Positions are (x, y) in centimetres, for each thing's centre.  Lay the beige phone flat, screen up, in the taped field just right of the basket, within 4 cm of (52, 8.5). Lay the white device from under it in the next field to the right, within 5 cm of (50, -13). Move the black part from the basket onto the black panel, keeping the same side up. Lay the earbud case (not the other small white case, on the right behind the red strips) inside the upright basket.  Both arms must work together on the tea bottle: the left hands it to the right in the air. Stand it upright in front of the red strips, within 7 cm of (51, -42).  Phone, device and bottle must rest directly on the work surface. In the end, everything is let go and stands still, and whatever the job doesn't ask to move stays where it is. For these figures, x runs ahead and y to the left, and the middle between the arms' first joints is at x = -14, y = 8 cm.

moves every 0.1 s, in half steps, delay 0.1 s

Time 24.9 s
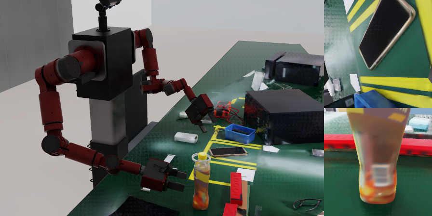C519 R521687574597521485485500401078e389664609 L559686707546562437446576536078e495663808

L457462541493450529500
L467472525491464522500
L478480516493476515500
L491492508498490508500e507498498
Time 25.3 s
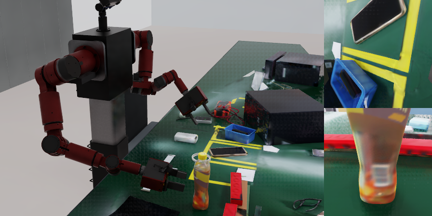C519 R521687574597521485485500401078e389664609 L552679715553569450425565511078e483664800

Le516500507
hold
hold
hold
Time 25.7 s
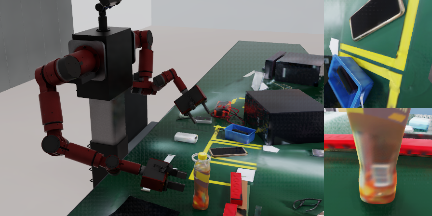C519 R521687574597521485485500401078e389664609 L551679715552569450424564509078e484664800

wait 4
L498500499e501500498
L494502498499496504500e503498499
L491504495497494510500e506496496
L490506492496492513500e508494494
L485506493494486517500e509492492
L482506492494484519500e511492493
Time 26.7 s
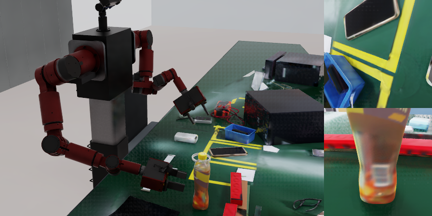C519 R521687574597521485485500401078e389664609 L549680715549572452418557502078e485663799

L480508489493482521500e511490491
L478510491492480525500e513490492
L473510491491478527500e514488490
L475510494493474527500e516486489
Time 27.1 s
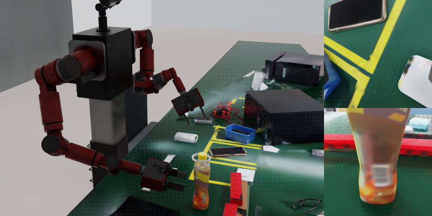C519 R521687574597521485485500401078e389664609 L544683713542579454409539483078e488661797

L472510495495470528500e517484487
L471508499498470527500e517482487
L472508501500468527500e517482487
L474508502500466527500e517480487
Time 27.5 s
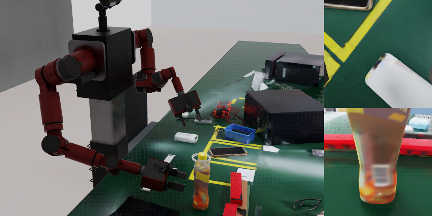C519 R521687574597521485485500401078e389664609 L538685713535585461409520463078e491658795

L473506504501466523500e516482489
L474506508501464521500e514482488
L475506511501464521500e514482488
L477504512504464520500e514482488
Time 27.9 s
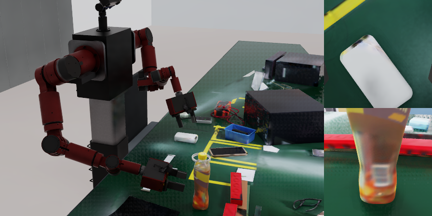C519 R521687574597521485485500401078e389664609 L531688715526592471423502436078e495653792

L480502515507464517500e514480488
L482500515506466513500e514482490
L484500516505468510500e511484491
L486500517507470511500e511484491
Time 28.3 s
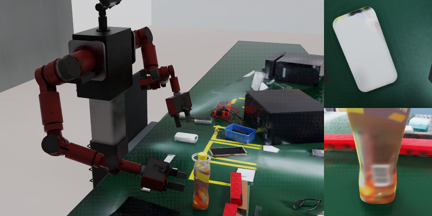C519 R521687574597521485485500401078e389664609 L528688718522596481440498420078e497650790

L487498515506472508500e509484490
L489496513504474506500e507488492
L492498512505478504500e506488494
L495498509505484504500e506490494
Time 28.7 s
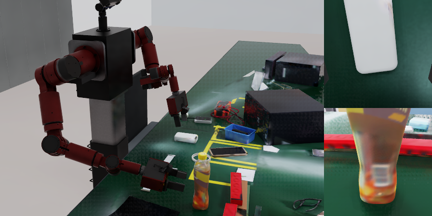C519 R521687574597521485485500401078e389664609 L525688722520598490459499409078e499647789

L496498507503490503500e503492497
L497498503502494501500e503496499
Le500498500
hold
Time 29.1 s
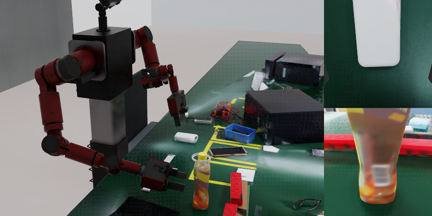C519 R521687574597521485485500401078e389664609 L524688723519598493465500406078e500646788

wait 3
L500514500499498502500
L499526502501498504500
L497548503504498508500
L497566501504498508500
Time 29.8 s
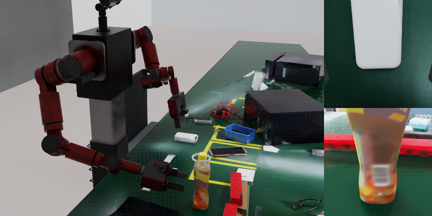C519 R521687574597521485485500401078e389664609 L524692723517598494466500406078e499647788

L499564502503498505500
L501556503503498505500e482514503
L501548503e481512500
L498542499
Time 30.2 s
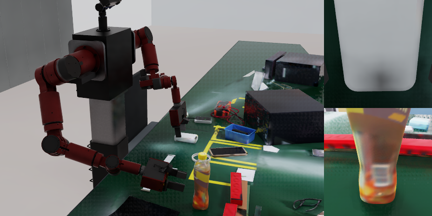C519 R521687574597521485485500401078e389664609 L524704723513599496467500405078e497649789

L500528500
L499518502
L500508500
hold
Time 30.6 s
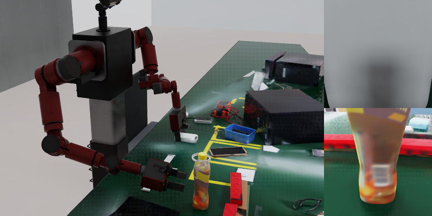C519 R521687574597521485485500401078e389664609 L524710723512599496468500405078e496650789

L502500501500500500460
L500500500500500500460
L500500500501500498460
L500500500500500500460
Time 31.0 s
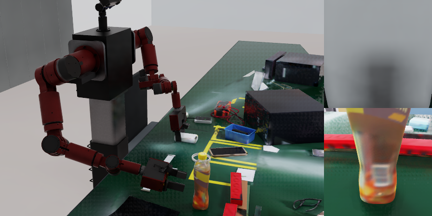C519 R521687574597521485485500401078e389664609 L524710723513599496468500405063e496650789

L500500500500500500460
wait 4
R500500519498494499500 L499488502
R500502538497488501500 L501476503
R500504576497476503500 L508466502500516500490
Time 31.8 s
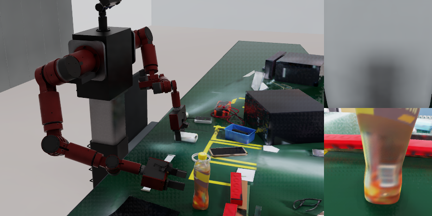C519 R521687577597521488488500401078e388664608 L524708723513599496468501405063e497650789

R503504606497466503500 L516458503500530500490
R501506618496462505500 L526468504502544501490
R501504625496462505500 L530480504504558501490
R503504625496460505500 L532484504506562502490
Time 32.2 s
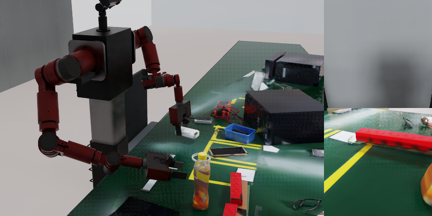C519 R521688600596523512513498401078e387659603 L527702724510599494442501418063e501647790

R503502625496460505500 L530486504506562502490
R503500625494460504500 L529486501506562502490e522474497
R505498626496460505500 L527486500504562501490e517472493
R508496623496462505500 L519486494504562501490
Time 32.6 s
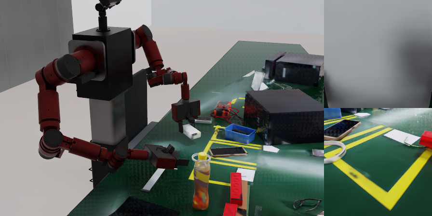C519 R522688628587528540542497409078e394654597 L533699724505600494410502456063e508641791

R508496625494460504500 L520488496504562501490
R507496626494460506500 L517488493502562501490
R509494627494460506500 L516490490502562501490
R510490625494460506500 L514492490502560501490
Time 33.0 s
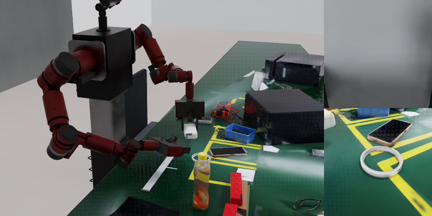C519 R523688656570533563567498426078e409648595 L536697723501600495400501503063e512634789

R511490628494460506500 L510490489502556501490
R511490621494462504500 L507492492502540501490
R510492619494464504500 L505494491500526500490
R507494587496474505500 L502496494500512500490e491496489
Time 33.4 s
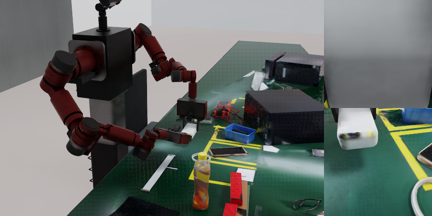C519 R524687685544540580588500452078e430643601 L538696721498600496409500541063e513627786

R507492555497484501500 Le492502493
R503496528498492499500 L496500499
R501498509
hold
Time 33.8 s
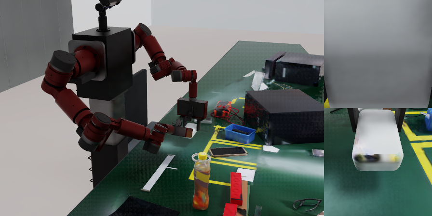C519 R525686692538541583591500458078e438641607 L538696721498600496409500541063e512626785

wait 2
R505504510
R509510518
R515518537
R522524549
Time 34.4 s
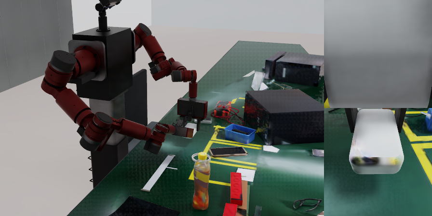C519 R527688695538541583591500458078e439641610 L538696720498600496409500541063e512627785

R521524551
R518522548
R514518540
R512514533
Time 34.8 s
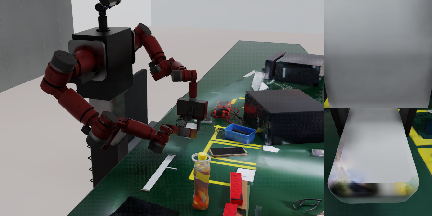C519 R531693704538541582591500458078e444644620 L538696721498600496409500541063e512627785

R507510523
R503506516
R502504507
Re497508510
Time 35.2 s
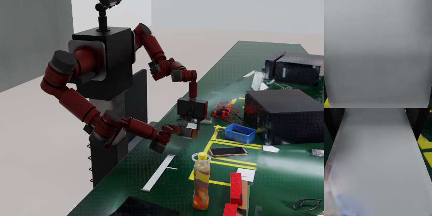C519 R533695709538541583591500458078e445645625 L538696721498600496409500541063e512627785

R499500502500500500460
R501498503502500501460
R500500500500500500460
R500500500499500502460
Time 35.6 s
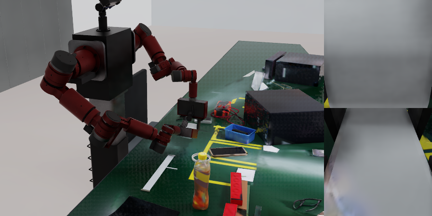C519 R533695709538541583591500458063e445646626 L538696721499600496409500541063e512627785

R500500500500500500460
hold
hold
hold
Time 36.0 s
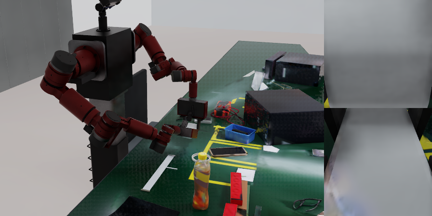C519 R533695709538541583591500458063e445646626 L538696721499600496409500541063e512627785

hold
L498500499500500500515
L498500499500500500515
L501500498500500500511
hold
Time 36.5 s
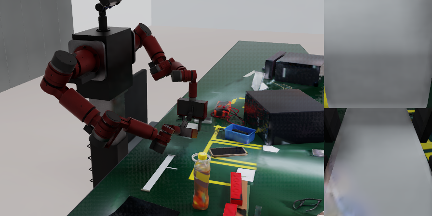C519 R533695709538541583591500458063e445646626 L538696720498600496409500542078e512627785

hold
hold
L499488502
L499474502
R507500477499512502490 L510456503496496499494
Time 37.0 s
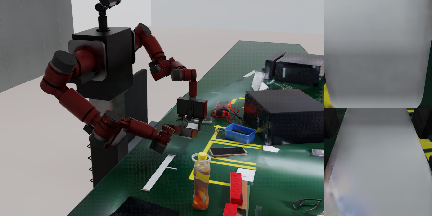C519 R533695709538541583591500458063e444647625 L538694721498600497409500542078e513626785

R515502454499524502490 L520440504494492500494
R524504413499544504490 L549458512484476499489
R532506384498562506490 L572478517474462496490
R532506370499566504490 L590502527470452496487
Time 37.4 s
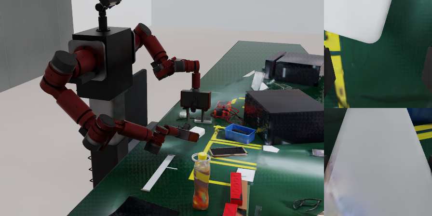C519 R538695695558543569577501436063e439647617 L545684722501599487404504529065e516628791

R530508371499566504490 L603512527466448495490
R531510371498566506490 L607516527466446495488
R531508373496566505490 L606518524465444497490
R533508374496566505490 L607518520465446497500
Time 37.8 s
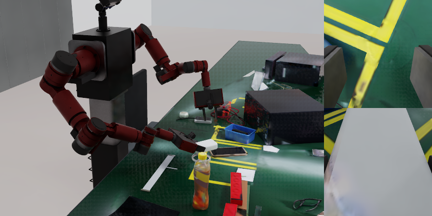C519 R545697667583547531534502406063e433647608 L566685726514592464401510487048e520639805

R533510378498566506490 L608520518468446496500
R529520404499552504490 L603520515470448496500
R523530430499540502490 L599522513469450498500
R510536463499522502490 L571516508477464499500
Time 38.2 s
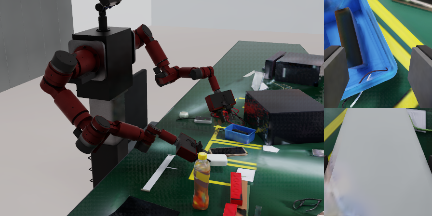C519 R552701642586550492490500400063e436646611 L590688729535580451415505447045e518645810

R503538497 L541512505487478500500
R500526500 L520506502494490500500
R497514501e494514513 L504502499
R499506502e495510509
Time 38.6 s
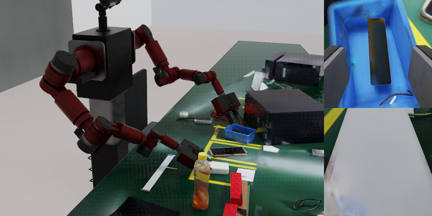C519 R553707639586550487485500401063e437649616 L598690730542575450424500435045e517645810

hold
hold
hold
R500500500500502500516 L501506496500496500500
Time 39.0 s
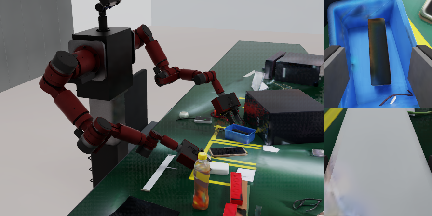C519 R553707639586550487485500401063e436650617 L598690730542575450424500435045e517645809

R500500500500502500516 L504514493500492500500
R500500500500500500511 L503526490500494500500
L506532489500496500500
R489490501 L505534491
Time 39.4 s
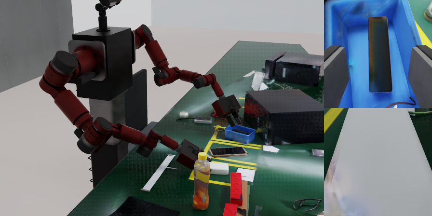C519 R553707640585550487484500401079e436650616 L599694728545575451427500432045e516645807

R480480502 L505534491
R465462503 L506534494
R454446506 L506532494
R463456505 L504524495
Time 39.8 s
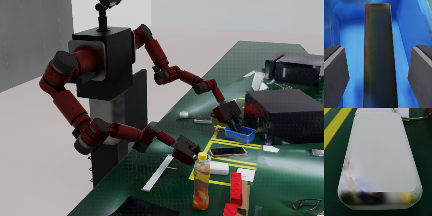C519 R547701641585550486484500401079e434649612 L601702727545575452427500432045e517642805

R474470502 L503514497
R487486500 L501506498
R496498499
L500500500500500500460
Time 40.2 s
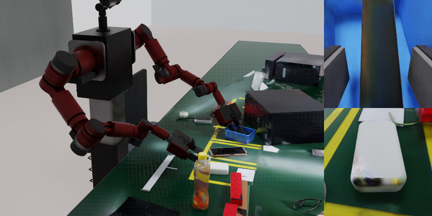C519 R543695641585550486484500401079e431648608 L601704726545575452427500432045e517640803

L500502500500500500460
L500502500500500500471
L500500500500500500477
L500500500500500500477
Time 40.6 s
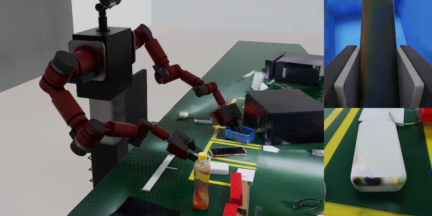C519 R543696641585550486484500401079e430648608 L601704726545575452427500432024e517640803

L500500500500500500477
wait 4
R496496507500494500493 L500488500
R489492515501488498493 L500476500
R481490521501480498492 L498450499
R473490525501476498493 L498430499
R467484531501470496491 L474434489500516500490
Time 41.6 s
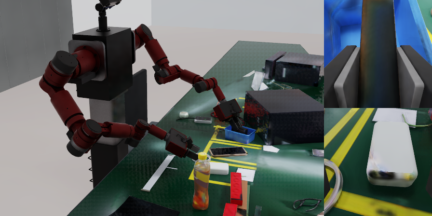C519 R540694646587549497496501400068e427647604 L600697726545576452427500432024e517642804

R462484538501464496493 L448444479503530499490
R458484539499462496490 L418466469503544499490
R457482543499460496492 L393482461504558499490
R456482545501460498493 L385490460504562499490
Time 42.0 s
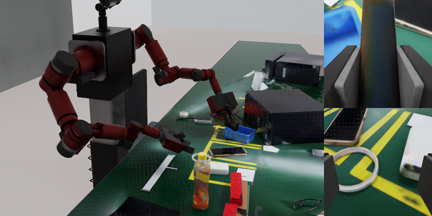C519 R531690656586546522524502403055e420645596 L586687720530577443411501455024e517644807

R457480543501460496495 L383490458504562499490
R459480543501460496500e479488481 L383496458506562502490
R458484545501460496500 L384496456504562501490
R460482546501462496500 L384498456504562499490
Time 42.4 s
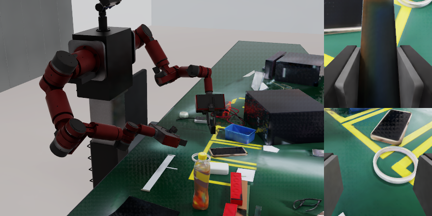C519 R520685668574543552557502418050e415640591 L557686710497579439400501507024e518641805

R461486542499462496500 L382500455504564499490
R467486536499468496500 L388502455504560499490
R474488529501474498500 L393504459504556499490
R479490525501480498500 L422502468504542501490
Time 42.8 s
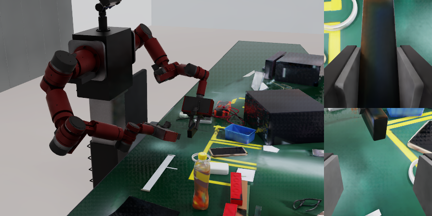C519 R513683676561541567574501432050e416638589 L535688703474581448411501546024e517635796

R486494517499484497500 L449498477502526501490
R492498510501492498500 L475496488500512500490
L495498496
hold
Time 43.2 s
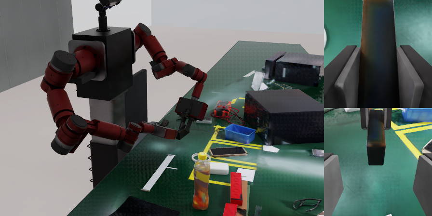C519 R511682679555540573579500439050e417636589 L526688699465582454420500560024e515627788

hold
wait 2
R506504508
R511510516
R523518533
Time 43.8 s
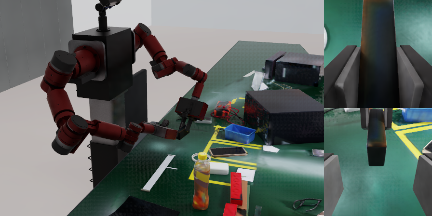C519 R512683680556540573579500439050e419638591 L526688699465582454420500561024e515627788

R531524546
R529522547
R524520542
R522516535
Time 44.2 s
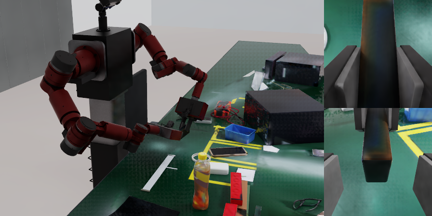C519 R518688689556540573579500439050e425642597 L526688699465582454420500561024e515627788

R519514532
R514510521
R508506513
R504502508
